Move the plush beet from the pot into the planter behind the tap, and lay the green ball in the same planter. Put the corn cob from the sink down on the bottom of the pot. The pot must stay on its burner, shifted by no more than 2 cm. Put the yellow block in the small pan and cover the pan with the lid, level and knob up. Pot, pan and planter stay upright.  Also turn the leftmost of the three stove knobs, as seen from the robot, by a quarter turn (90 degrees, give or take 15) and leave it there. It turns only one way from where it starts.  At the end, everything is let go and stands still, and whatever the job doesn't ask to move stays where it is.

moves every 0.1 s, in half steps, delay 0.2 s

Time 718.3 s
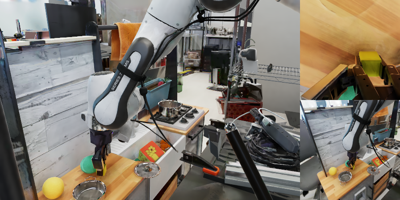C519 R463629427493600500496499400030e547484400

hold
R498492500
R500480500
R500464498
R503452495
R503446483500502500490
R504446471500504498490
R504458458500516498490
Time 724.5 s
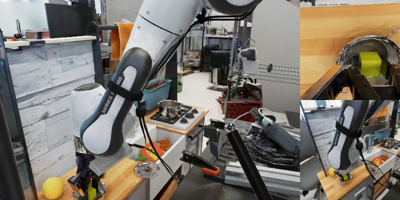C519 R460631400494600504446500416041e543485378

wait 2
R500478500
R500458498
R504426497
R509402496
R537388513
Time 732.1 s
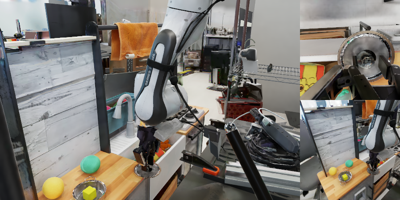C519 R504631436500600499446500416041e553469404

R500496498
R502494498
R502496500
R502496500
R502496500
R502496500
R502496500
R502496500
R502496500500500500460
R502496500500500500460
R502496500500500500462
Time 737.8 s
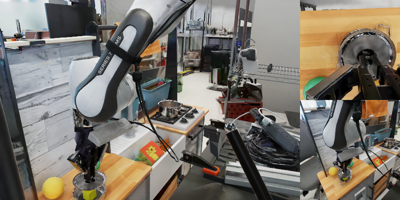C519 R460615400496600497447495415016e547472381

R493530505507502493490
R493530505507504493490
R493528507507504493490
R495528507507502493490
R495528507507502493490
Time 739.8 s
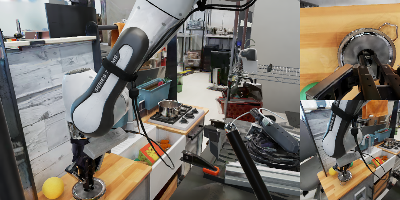C519 R459622401500600501446500416016e545479380

R504498499
R504498499
R504498499
R504498499
R504498499498500500524
R504498499498500500524
R504498499498500500524
R504498499498500500515
R502498500498500500506
hold
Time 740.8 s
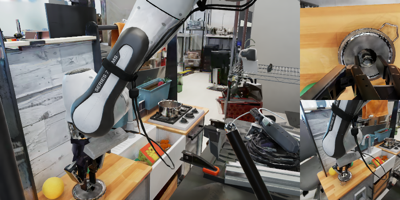C519 R459622401500600500446500416040e545479380

hold
hold
hold
hold
hold
hold
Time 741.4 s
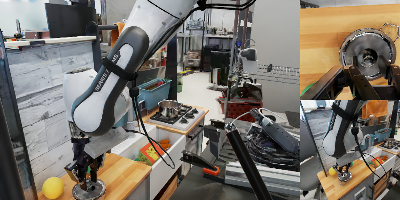C519 R459622401500600500446500416040e545479380

hold
hold
R498480502500500500540
R499458504500500500540
R500432520500500500540
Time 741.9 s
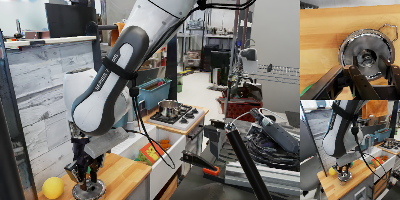C519 R459622400500600500446500416042e545477381

R503414536500500500536
R504420562507500507527
R506434580513500514518
R507458588516500517508
R505476591516498519500
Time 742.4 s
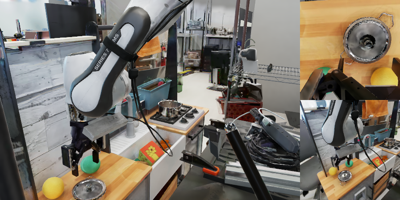C519 R457609408496600501445498416088e548471383

R502488585516498517500
R500492575515498515500
R496492554512498512500
R494492544510498510500
R493490538510498508500
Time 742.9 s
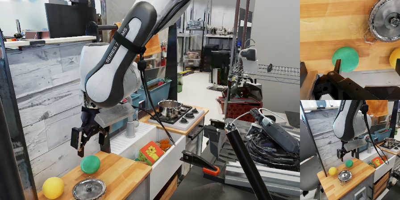C519 R458606423485599508445499417088e550467386

R493490538508498509500
R494492530507498507500
R495494527507498507500
R494494524507498505500
R494496524507498505500
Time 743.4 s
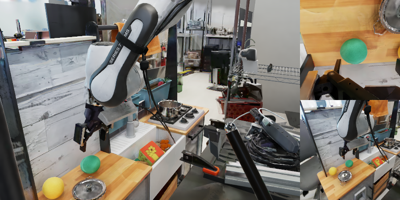C519 R458605428482598511445499417088e550467388

R494494522507498505500
R495494525507496507500
R495494525507496507500
R496496521505498505500
R494496513
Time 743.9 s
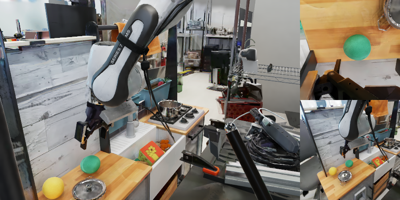C519 R457604431480597512445499416088e550467389

R493496507
R493496503
R493498503
R493498503
R494498503
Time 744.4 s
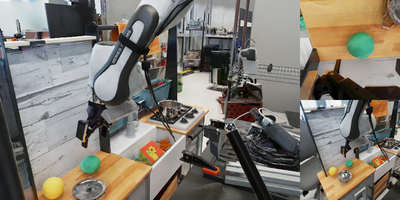C519 R457604432479597513445499416088e550467389

R496500503
hold
hold
hold
R494524503
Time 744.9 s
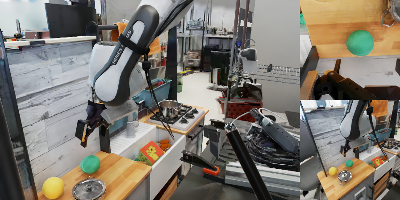C519 R457604432478597513446499416088e550468390

R491546506
R488566511
R480578514
R473580518
R467578517
R464572515
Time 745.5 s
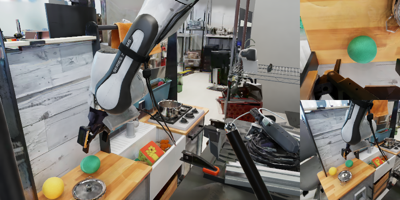C519 R458613433479597513446500416088e548473391

R464568515
R468550512
R470546512
R471540510
R475534509
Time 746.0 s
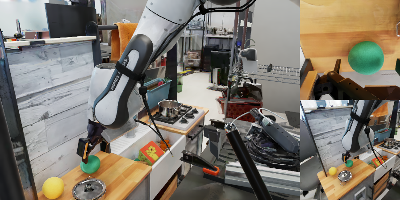C519 R456621434479597513446500416088e546481392

R477534507
R477534507
R479532506
R479532506
R479532506
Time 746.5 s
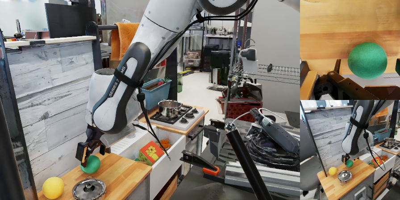C519 R454625435479597514446500416088e545486393

R481530506
R481528506
R483522505
R484518503
R486516503
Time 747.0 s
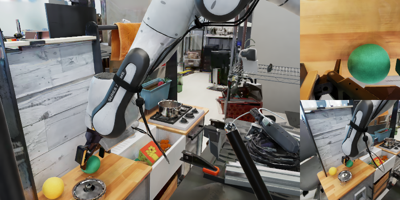C519 R453628436478597514446500416088e544489393

R486514503
R486514501
R490512502
R494510499
R498506498
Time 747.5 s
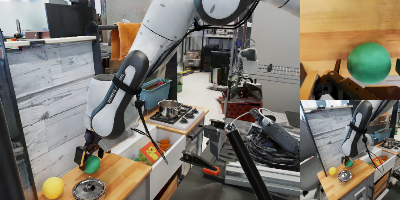C519 R452629436478596514447500415088e544491394

hold
hold
hold
R504498497
R504498497
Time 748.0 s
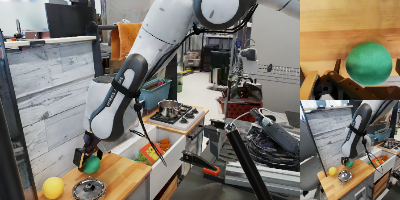C519 R451630436477596514446499416088e544492394

R504498499
hold
hold
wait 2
R502496500502500500460
R502496500502500500460
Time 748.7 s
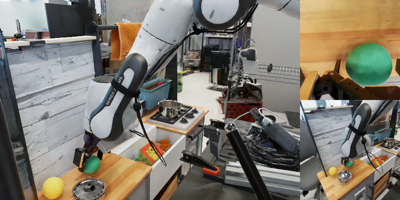C519 R451630436478597513446499416087e544492394

R502496500502500500460
R502496500502500500460
R502496500502500500460
R502500498500498498460
R504500497500498498460
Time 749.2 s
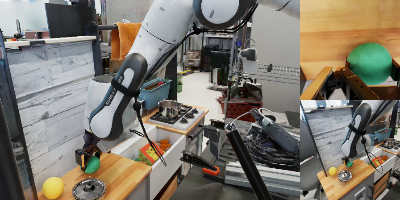C519 R451630436478596514446499416061e544492394

R504500499500500498460
hold
hold
hold
hold
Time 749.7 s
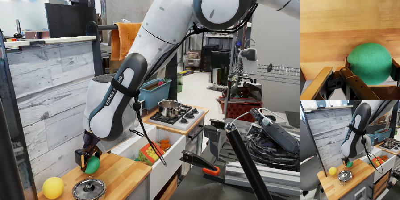C519 R451630436478597514446499416061e544492394

hold
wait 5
R508478498
R515458495
R530428496
R542404498
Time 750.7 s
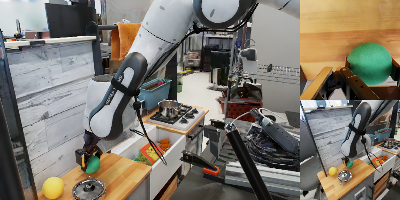C519 R452629436479597514446500416061e544488393

R563386510
R578376522
R592378535502496508490
R599382546501496514490
R603394555498496519490
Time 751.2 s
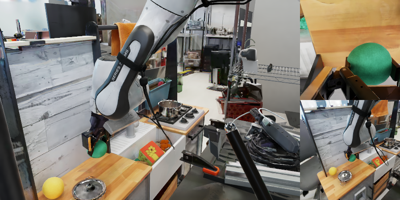C519 R461611440480597514443500418061e550472395

R603400559498496519490
R599404566498496519490
R593406571500496518490
R579414568501496518490
R564424565501496518490
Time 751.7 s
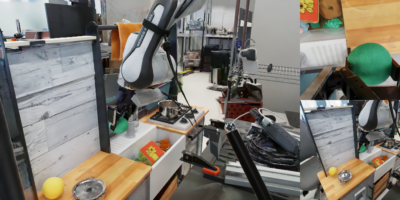C519 R480595453472595512442493419061e564454405

R551432561503496516490
R539438566503496516490
R533442573505496515490
R529444578505498517490
R525448587505500517490
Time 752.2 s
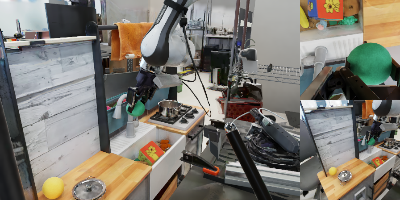C519 R494583466466593510442487420061e581445415

R520448592506504519490
R514450595506506519490
R503454601506508521490
R492456607507510525490
R485458613507512525490
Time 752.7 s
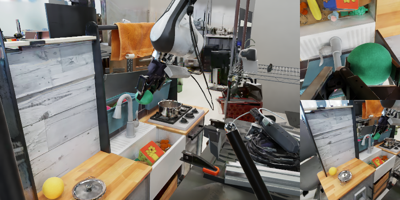C519 R500577479460591511439483422061e590443422

R476466619507514527490
R469474624507516527490
R463480623509516527490
R457484626509516527490
R454486627507518527490
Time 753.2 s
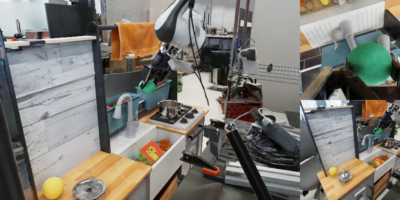C519 R501572496450585516434475429061e598447430

R454488619507516525490
R448492620508520529490
R441496624508524533490
R434504613509526535490
R432512603509528535490
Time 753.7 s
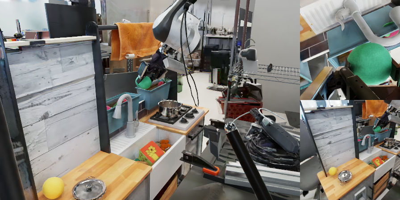C519 R496571510443580521431468435061e599455438

R427526584509518527490
R422534570510508518490
R421536554511502512490
R421534542514500508490
R426534529513500506490
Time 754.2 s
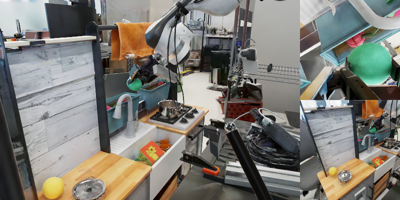C519 R483577516435572524432459440061e596468446

R435534523513500506490
R445530521513500504490
R456530523515500503490
R462526526515502503490
R467522527515502503490
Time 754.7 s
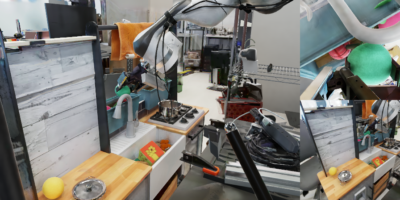C519 R471584510434572521435458437061e589477446

R476514533513504504490
R481512536513504504490
R483508538513504504490
R487508537515504503490
R487508537515504503490
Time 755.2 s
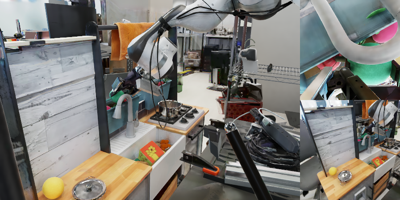C519 R466588507433571520436458435061e585481446

R486508535515504503490
R489506537513506502490
R489504537513506502490
R487504537513506504490
R491502536513506504490
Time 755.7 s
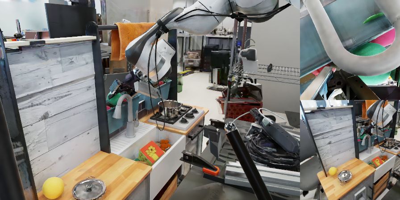C519 R465589505433571520437459434061e583482445

R493504538511506504490
R497504539511506502490
R497504539511506502490
R497502539511506502490
R499502539511506502490
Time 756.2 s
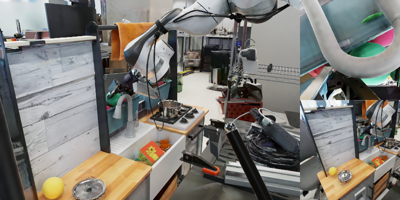C519 R463589505433571521437460434061e582483445

R499502535509506502490
R499500527507504503490
R497498517
R497498507
R498496500
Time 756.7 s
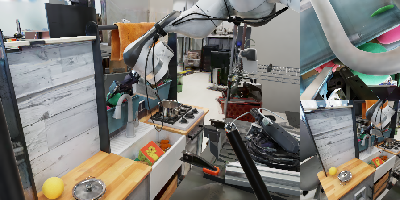C519 R464590510433570525435462434061e581485445

R499496496
R499496496
R499496496
R501498496
R502498498
R504498497
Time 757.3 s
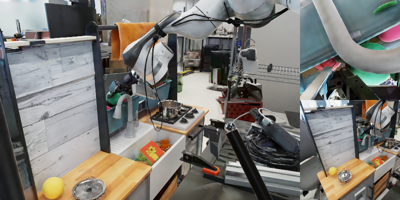C519 R463590510432569526435462434061e581486445

R504500499
R504500499
R504500499
R504500499500498500517
R504500497500498500517
R504500497500498500517
R503502495500500498511
R501502496
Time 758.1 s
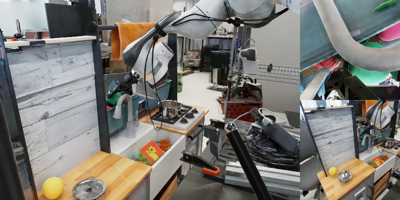C519 R463589510432569526436462434076e581486445

hold
hold
hold
hold
hold
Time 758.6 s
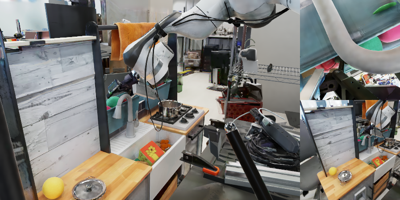C519 R463590510432569525436462434078e581486445

hold
hold
R500496502
R500496502
hold
hold
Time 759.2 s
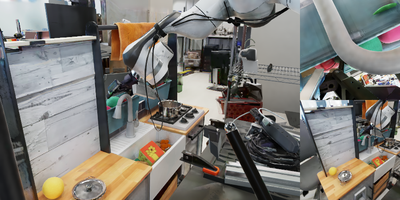C519 R463590510433569526436463433078e581486445

hold
hold
hold
R511490502
R521476504
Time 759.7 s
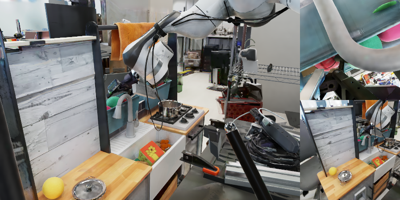C519 R463589510433569526435462434078e581485445

R541466512500502500500
R561460519
R580462525500504498500
R591468527499502496500
R577476518
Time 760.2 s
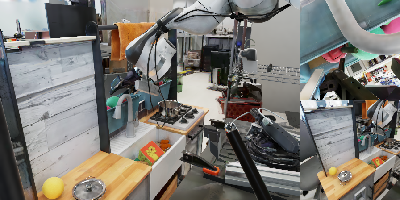C519 R471585515434570528433463436078e586480446

R576484514499498494500
R576490514497496494500
R579494517497494493500
R584508512496494491500
R589522505496492491500
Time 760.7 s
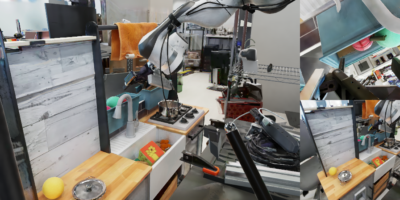C519 R485583521438572530429465439078e594475448

R589532495496492491500
R561526488497492493500
R553534477497482486500
R546542466496472478500
R545550459494462471500
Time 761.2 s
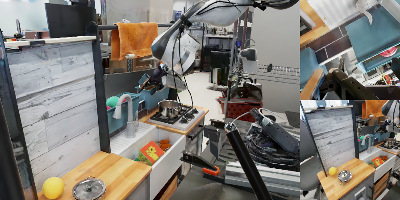C519 R501590523443577528427468439078e599472448

R542552455495456464500
R536552452497454464500
R527552450497456466500
R523554449496458468500
R521560449494460469500
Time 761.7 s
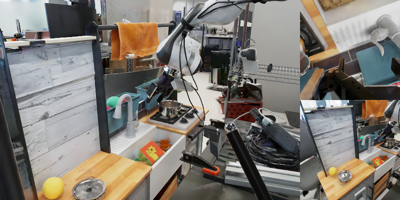C519 R510599517455588515434478428078e595469446

R519560451494462471500
R516558454495464473500
R510556457493468477500
R506554460494472479500
R500544469495478485500
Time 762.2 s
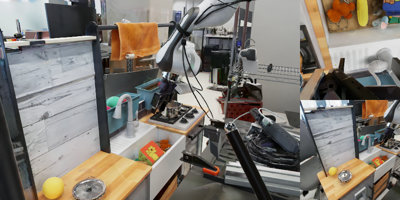C519 R515608509469595505446488416078e587468442

R499544474495480487500
R497546474494482489500
R497546476494484489500
R496546478494484491500
R494544479494484491500
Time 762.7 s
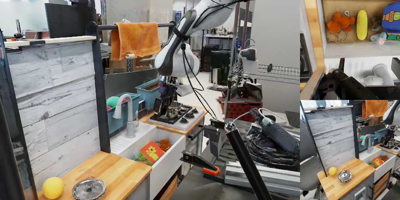C519 R517612505477597502453490412078e583469440

R494544479494486491500
R494542479494486491500
R494544479496486491500
R492540481497486493500
R493536485495488495500
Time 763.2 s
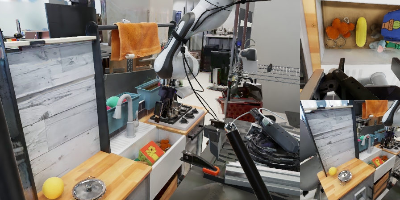C519 R518615503481598500456492411078e582470439

R491532487495490497500
R492528489495492497500
R492528489495492497500
R491528487495492497500
R490526490496494499500
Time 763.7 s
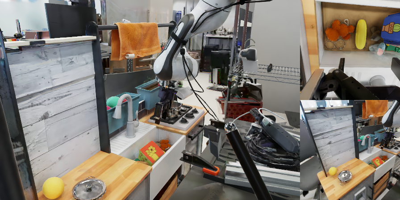C519 R518616502483599499458492410078e581471439

R491518494
R491510496
R496502499
R500496500
R502494502
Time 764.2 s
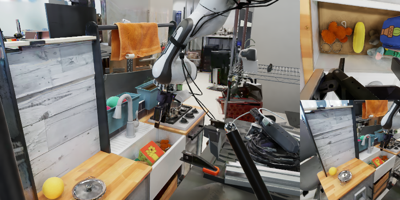C519 R517620501484599497460491409078e580474440

R504494501
R504496499
R504496497
R501496496
R501496496
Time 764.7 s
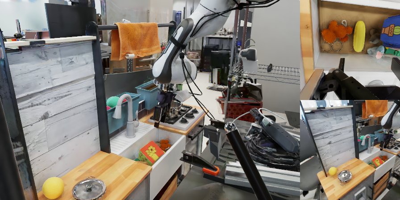C519 R517620502483599497460491409078e581474441

R501496496
R504496497
R504498497
R501520496500500500464
R499544496500502500464
R495570497502504500467
R492590500502506500477
R483596507504506501487
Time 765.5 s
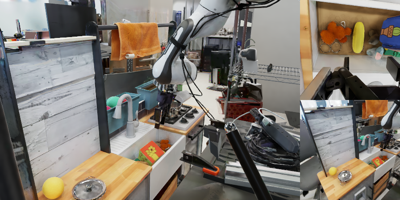C519 R518622500484599496460489409055e580477441

R476598513507506503500
R473592518507504503500
R471588520509504502500
R472580522509504502500
R474574521509504502500
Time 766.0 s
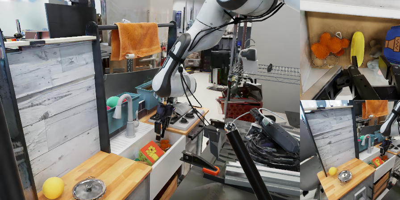C519 R517637498484599494458488410041e578487443

R478556523509502502500
R480552522509502502500
R482548522509502502500
R484542521508502500500
R485542517508502500500
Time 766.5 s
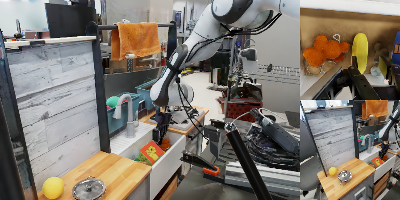C519 R515645498484598494458488410041e577495444

R487540517508502500500
R487540515508502500500
R489540516508502500500
R489538516508502500500
R491534516508502500500
